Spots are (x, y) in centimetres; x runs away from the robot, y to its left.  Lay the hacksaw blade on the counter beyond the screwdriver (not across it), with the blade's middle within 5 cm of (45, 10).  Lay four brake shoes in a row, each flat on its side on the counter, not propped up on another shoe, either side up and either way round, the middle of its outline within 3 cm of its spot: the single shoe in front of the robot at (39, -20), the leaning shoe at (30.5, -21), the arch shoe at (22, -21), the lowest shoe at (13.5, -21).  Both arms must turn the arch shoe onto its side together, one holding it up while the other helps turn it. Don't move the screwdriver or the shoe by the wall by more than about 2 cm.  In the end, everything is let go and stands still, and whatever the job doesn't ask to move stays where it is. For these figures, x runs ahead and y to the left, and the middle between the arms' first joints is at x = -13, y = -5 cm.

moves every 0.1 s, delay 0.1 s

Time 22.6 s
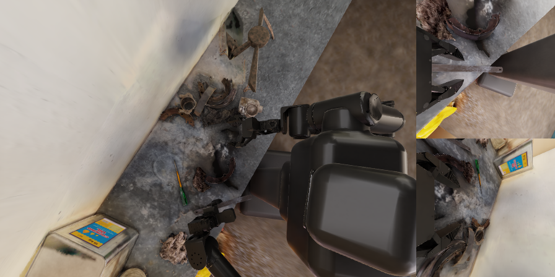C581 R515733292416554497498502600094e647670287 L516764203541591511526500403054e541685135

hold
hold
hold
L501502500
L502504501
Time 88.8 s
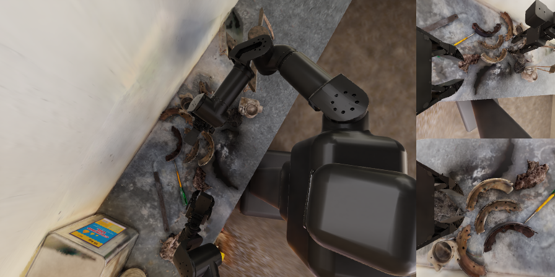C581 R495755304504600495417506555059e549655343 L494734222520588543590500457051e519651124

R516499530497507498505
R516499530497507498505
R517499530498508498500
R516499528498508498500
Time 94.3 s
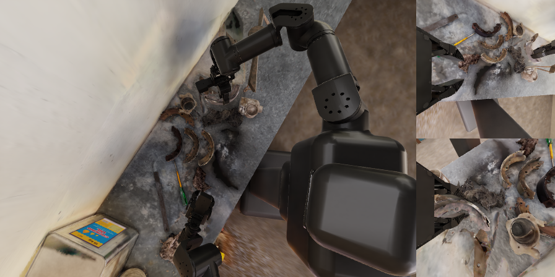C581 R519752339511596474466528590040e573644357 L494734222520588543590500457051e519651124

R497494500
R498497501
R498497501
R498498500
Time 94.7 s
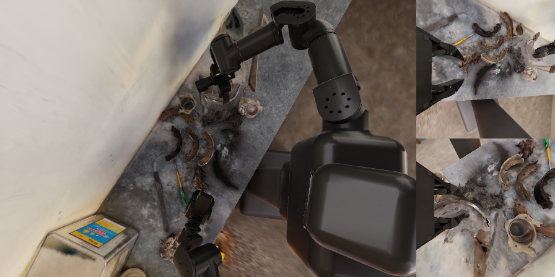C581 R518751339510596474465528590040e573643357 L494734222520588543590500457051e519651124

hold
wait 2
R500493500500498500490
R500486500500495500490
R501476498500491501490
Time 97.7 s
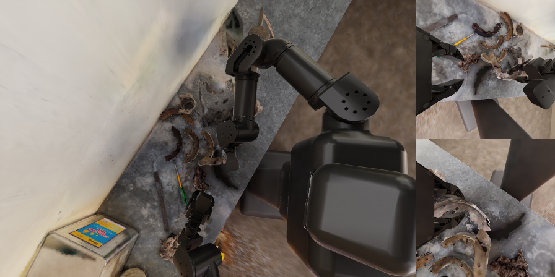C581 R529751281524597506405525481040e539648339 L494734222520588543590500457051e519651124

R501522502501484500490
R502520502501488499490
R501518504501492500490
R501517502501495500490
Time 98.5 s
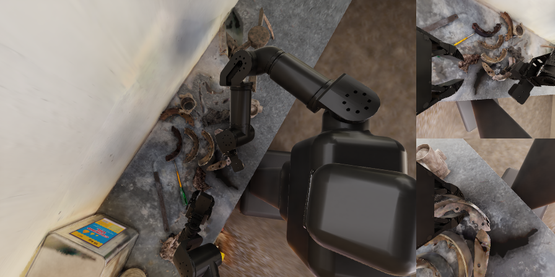C581 R529764281522597512411525463040e535651333 L494734222520588543590500457051e519651124

R502507500
R502508500
R502508500
R502508500
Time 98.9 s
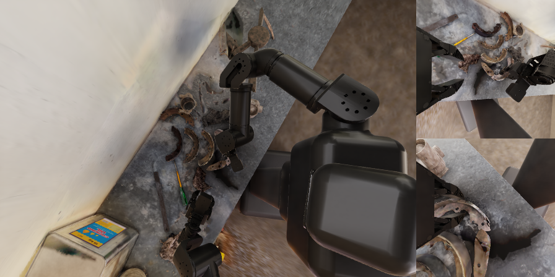C581 R529767281523597512411525463040e535652332 L494734222520588543590500457051e519651124

R501508500
R502506500
R501505500500500500520
R501504500500500500520
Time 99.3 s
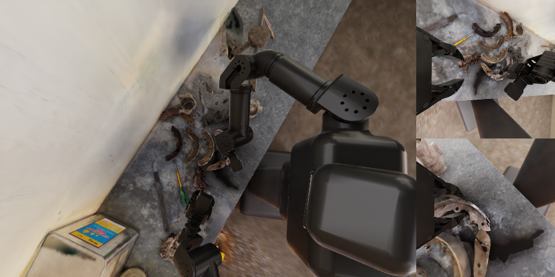C581 R529769281522597512410525463040e535654332 L494734222520588543590500457051e519651124

R501503500500500500518
R502502499500499500509
R502502499
R502502500
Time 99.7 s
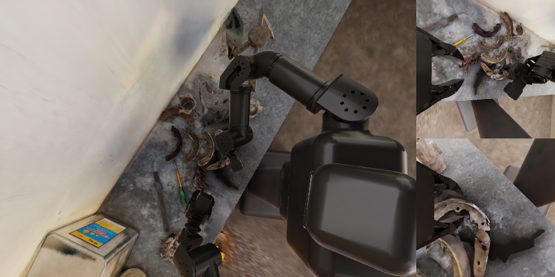C581 R529769281522597512410525463058e535654332 L494734222520588543590500457051e519651124

R502501501
R502501500
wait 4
R499495499
R498490499
R494479498
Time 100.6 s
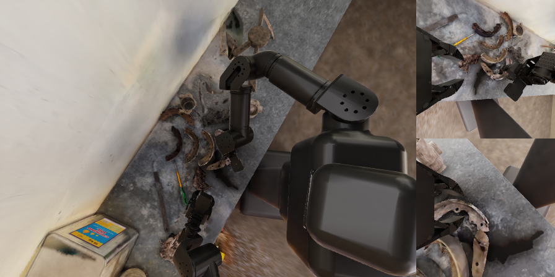C581 R529768281522597512411525462058e534652332 L494734222520588543590500457051e519651124

R492470498
R493465503
R497464510
R505465521
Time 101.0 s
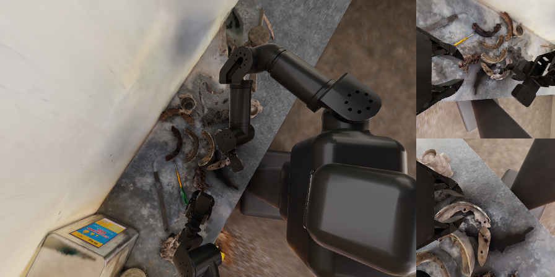C581 R528755282522597512411525463058e536645337 L494734222520588543590500457051e519651124

R511466530
R514467534
R514467534
R513468533e547477531
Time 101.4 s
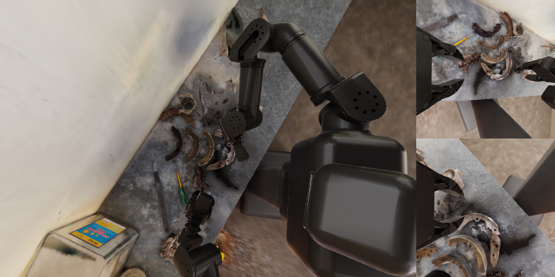C581 R533742295522597512411525463058e547634348 L494734222520588543590500457051e519651124

R512470531e552483528
R510479522
R506486514
R502493506
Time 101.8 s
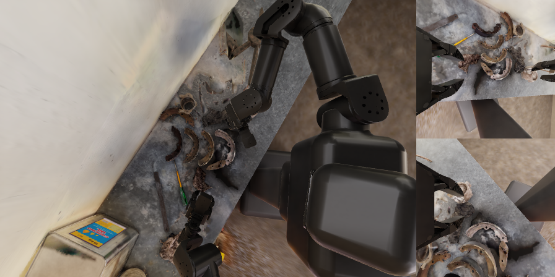C581 R537733305522597512411525463058e562628356 L494734222520588543590500457051e519651124

R500497501
hold
hold
hold
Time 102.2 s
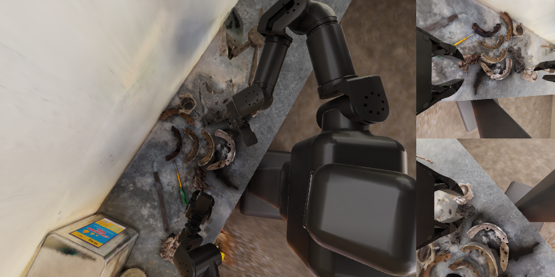C581 R538732306522597512411525463058e564628357 L494734222520588543590500457051e519651124

hold
hold
hold
hold
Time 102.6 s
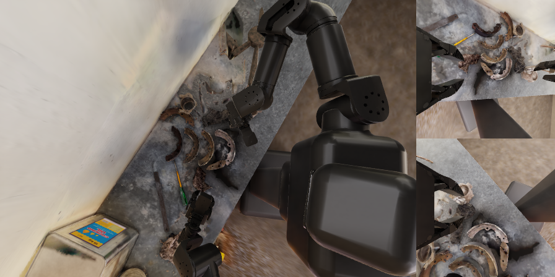C581 R537732305522597512411525463058e564628357 L494734222520588543590500457051e519651124

hold
hold
hold
hold
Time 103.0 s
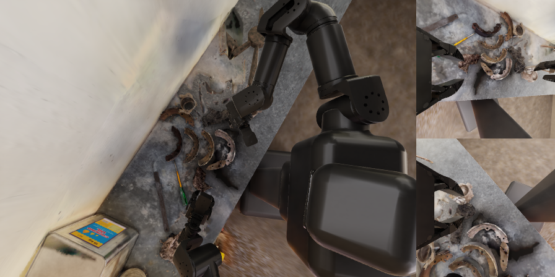C581 R537732305522597512411525463058e564628357 L494734222520588543590500457051e519651124

hold
hold
hold
hold
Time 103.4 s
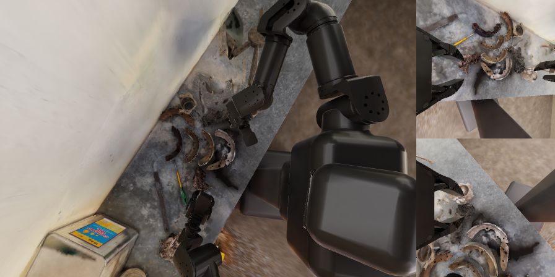C581 R537732305522597512411525463058e564628357 L494734222520588543590500457051e519651124

done
